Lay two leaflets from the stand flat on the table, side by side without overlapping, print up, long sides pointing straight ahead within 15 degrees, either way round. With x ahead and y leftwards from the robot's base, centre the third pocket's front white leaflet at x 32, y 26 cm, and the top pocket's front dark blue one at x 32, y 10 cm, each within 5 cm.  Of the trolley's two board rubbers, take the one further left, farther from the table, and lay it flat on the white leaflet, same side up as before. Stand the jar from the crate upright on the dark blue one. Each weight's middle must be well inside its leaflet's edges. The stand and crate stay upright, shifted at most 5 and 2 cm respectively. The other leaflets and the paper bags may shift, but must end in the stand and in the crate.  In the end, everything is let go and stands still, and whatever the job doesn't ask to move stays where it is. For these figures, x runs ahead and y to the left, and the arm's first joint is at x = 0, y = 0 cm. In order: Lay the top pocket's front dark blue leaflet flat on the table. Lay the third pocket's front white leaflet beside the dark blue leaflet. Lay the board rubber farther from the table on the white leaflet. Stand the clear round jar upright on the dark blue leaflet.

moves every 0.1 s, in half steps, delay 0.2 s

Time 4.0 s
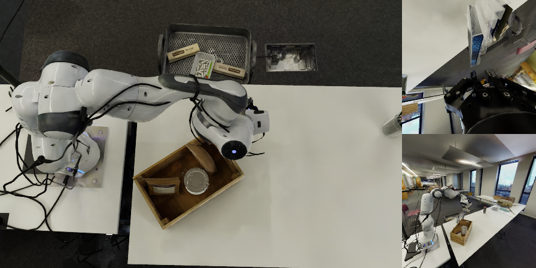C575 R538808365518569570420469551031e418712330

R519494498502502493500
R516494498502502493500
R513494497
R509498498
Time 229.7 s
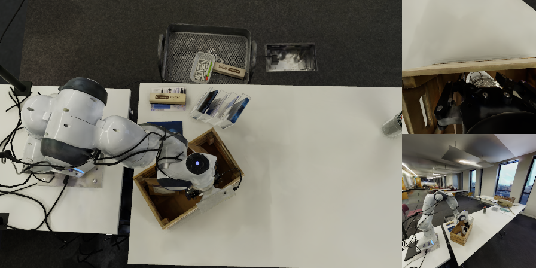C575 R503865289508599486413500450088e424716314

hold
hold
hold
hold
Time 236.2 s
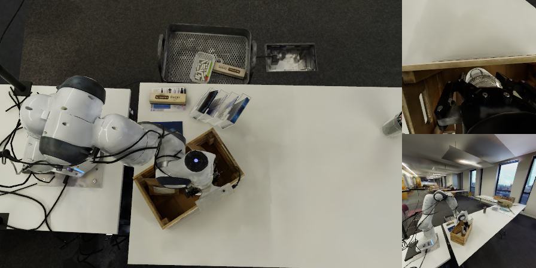C575 R502865290508599486413500450088e424715315

hold
hold
hold
hold
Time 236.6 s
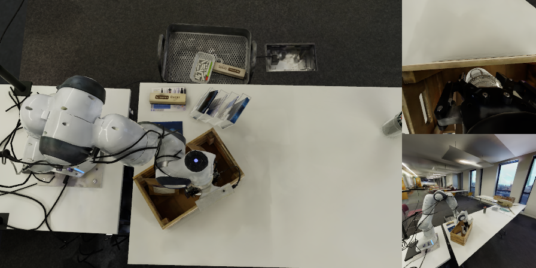C575 R502865290508599486413500450088e424715315

hold
hold
hold
hold
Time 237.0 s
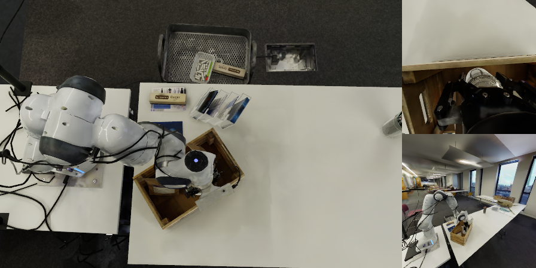C575 R502865290508599486413500450088e424715315

hold
hold
hold
hold
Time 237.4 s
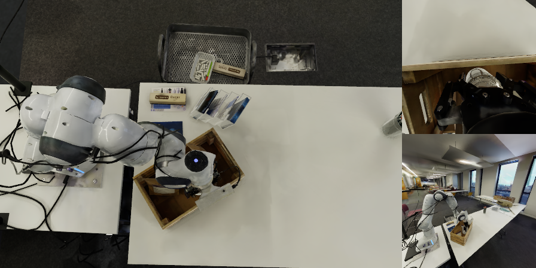C575 R502865290508599486413500450088e424715315

hold
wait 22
R501500502500500500460
R501500502500500500460
R501500502500500500460
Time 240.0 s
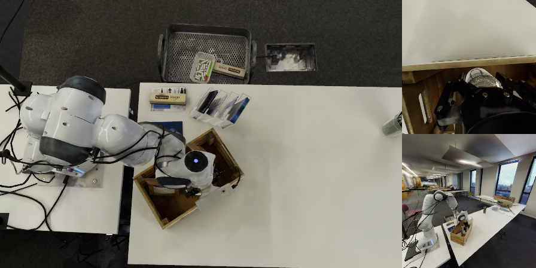C575 R502865290508599486413500450086e424716315

R496500505501500502460
R487502510502502503460
R483506513501502504460
R483506513501502504460
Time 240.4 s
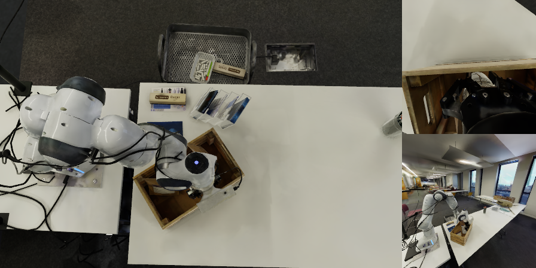C575 R504863288510598485414501450049e423715315

R483506513501502504466
R483506513501502504475
R485504514501502504485
R487502513501502504495
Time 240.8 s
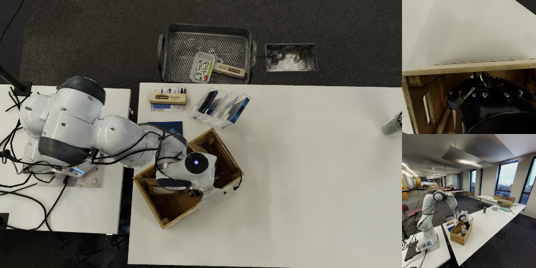C575 R504863288510598485414501450010e423715315

R491500512
R493500508
R495498506
R497496502
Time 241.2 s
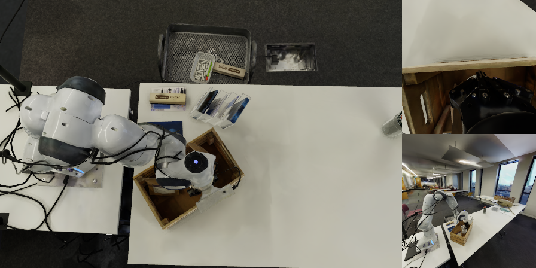C575 R503864289508599486414500449000e423715315

R498496501
R500496500
R500494500
R502494499
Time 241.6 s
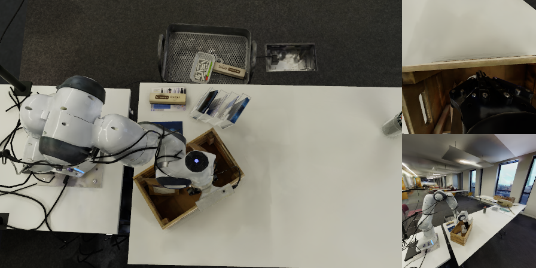C575 R502865290507599486413499450000e423715315

R502494499
R502486499
R502478499
R502472499
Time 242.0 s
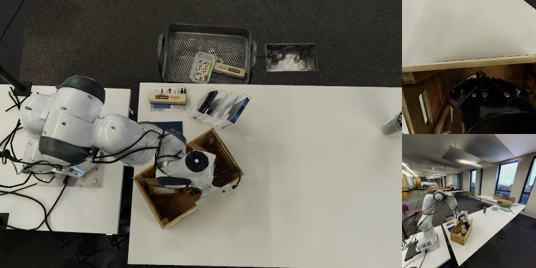C575 R502864290507599486413499451000e423715315

R500468497
R499468496
R498468494
R500476493
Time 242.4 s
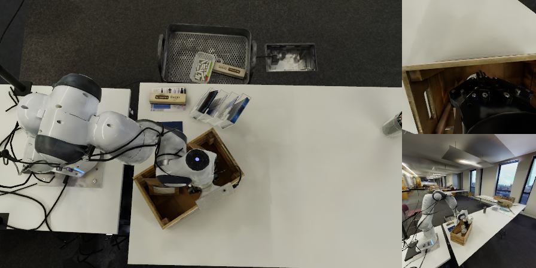C575 R502861291507599486413499451000e421714316

R500484493
R500492493
R501498492
R501498492
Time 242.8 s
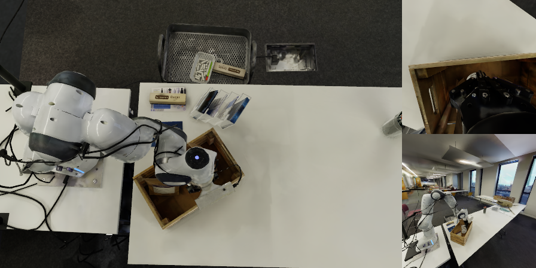C575 R502858291507599485412499452000e418712317

R501498492
R501498492
R502498493
R502500496
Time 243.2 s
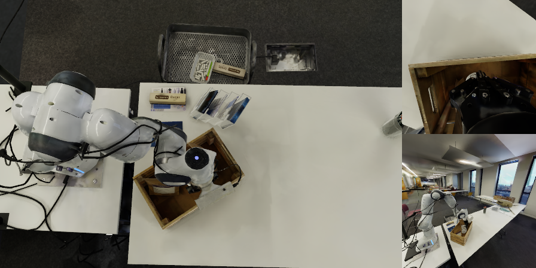C575 R502858291507599486413499451000e418712317

hold
hold
hold
hold
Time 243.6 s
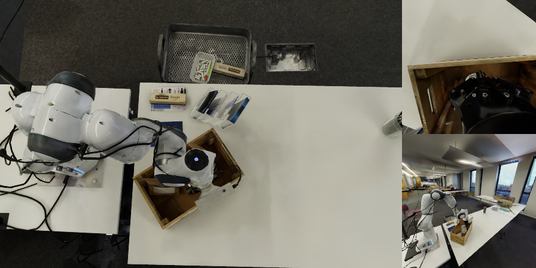C575 R502858290507599486413499450000e418712316

hold
hold
hold
hold
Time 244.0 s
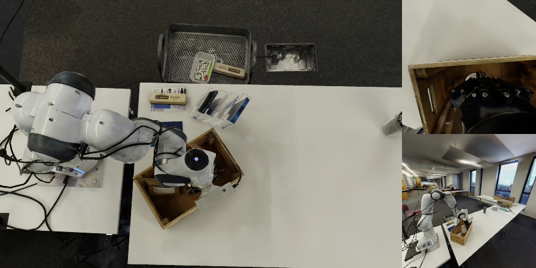C575 R502858290507599486413499450000e418712316

hold
hold
hold
hold
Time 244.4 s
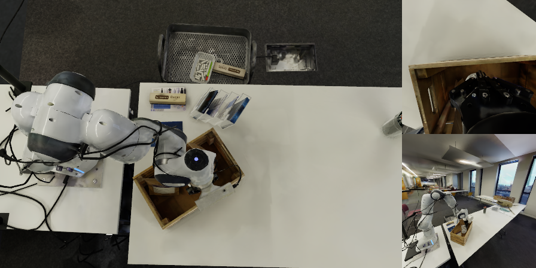C575 R502858290507599486413499450000e418712316

hold
hold
hold
hold
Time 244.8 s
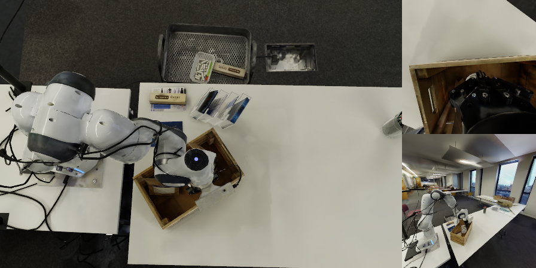C575 R502857290507599486413499450000e418712316

hold
hold
hold
hold
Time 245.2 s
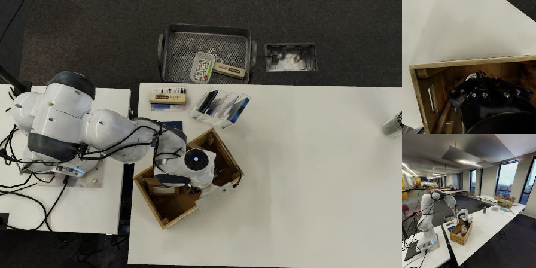C575 R502858290507599486413499450000e418712316

hold
hold
hold
hold
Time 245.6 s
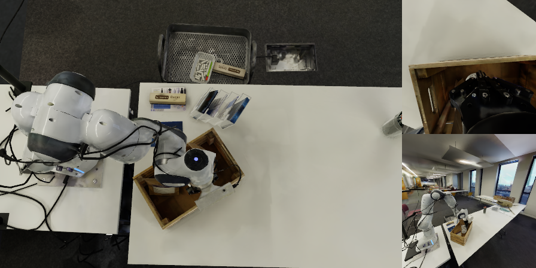C575 R502858290507599486413499450000e418712316

hold
hold
hold
hold
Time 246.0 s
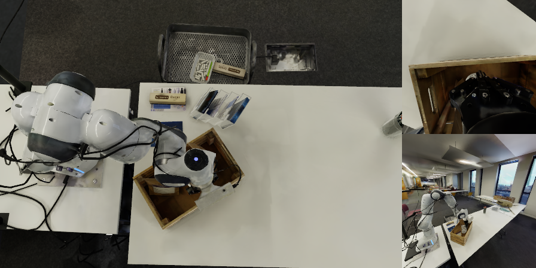C575 R502858290507599486413499450000e418712316

hold
hold
hold
hold
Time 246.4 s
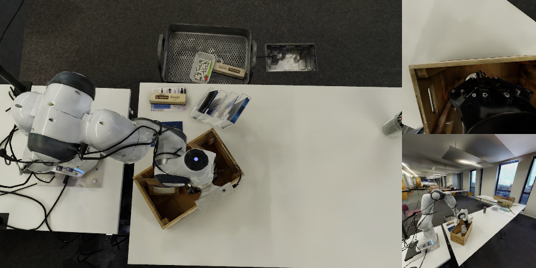C575 R502858290507599486413499450000e418712316

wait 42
R498476501504500502540
R498452504507498502540
R493426508509498505540
R487402513510496507540
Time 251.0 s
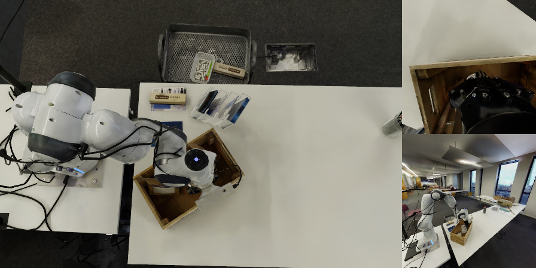C575 R503857290508599486413500451008e418712317

R479390521512496509540
R472386529513496507540
R465390537513496507540
R462396542515494509538
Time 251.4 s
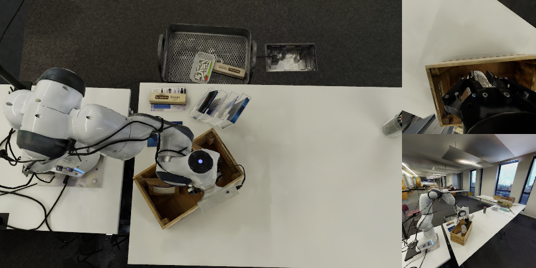C575 R503847290505599490412500452045e412709318

R459404545515494509528
R461410545513494507519
R468436534511496504510
R475460524508496504500
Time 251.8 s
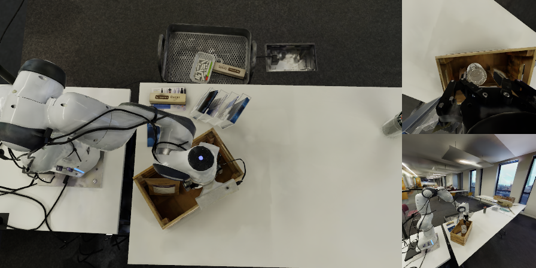C575 R501833295502600495412499452082e402706322

R479480519505494504500
R481490515505494504500
R483492513505494504500
R483492513505496504500
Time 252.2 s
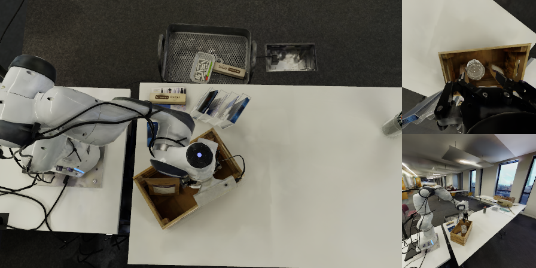C575 R499827297501600497412500452088e397704323

R486490511
R490490507
R494492502
R494496499
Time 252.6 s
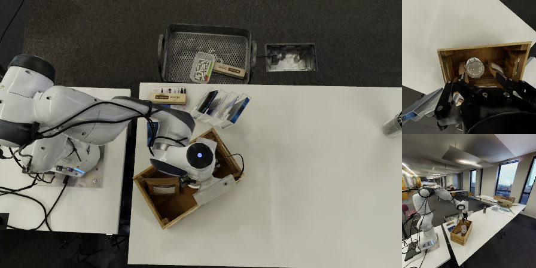C575 R498827298500600499413499451088e397704323

R496502498
R497504500
hold
hold
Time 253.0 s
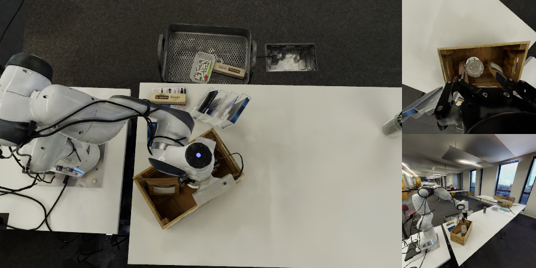C575 R497826299499600499413499450088e395704324

hold
hold
hold
hold
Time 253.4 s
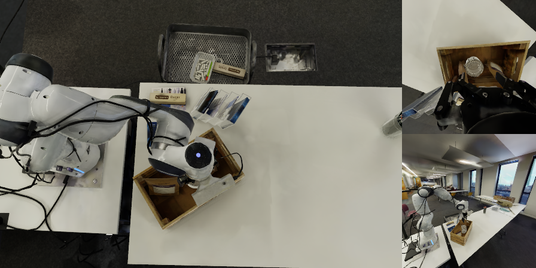C575 R497826299499600499413499450088e395704324

hold
hold
hold
hold
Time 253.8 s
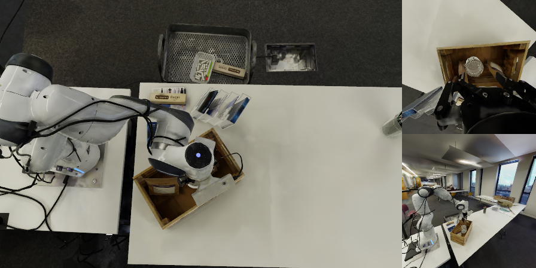C575 R497826299499600499413499450088e395704324

hold
hold
hold
hold
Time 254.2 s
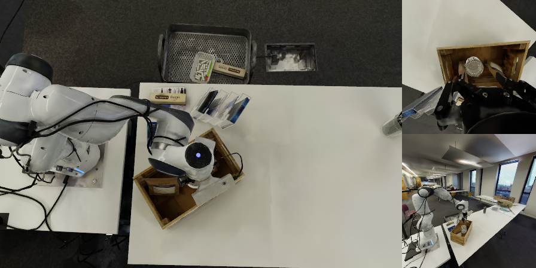C575 R497826299499600499413499450088e395704324

hold
hold
hold
hold
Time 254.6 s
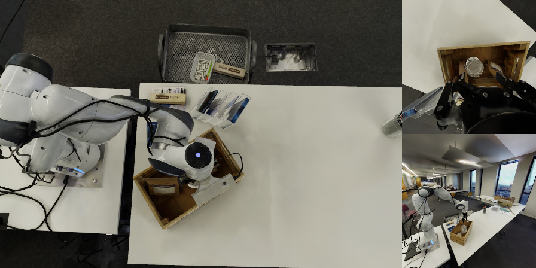C575 R497826299500600499413499450088e395704324

hold
hold
hold
hold
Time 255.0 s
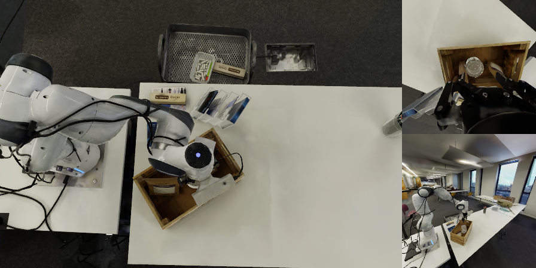C575 R497826299500600499413499450088e395704324

hold
hold
hold
hold
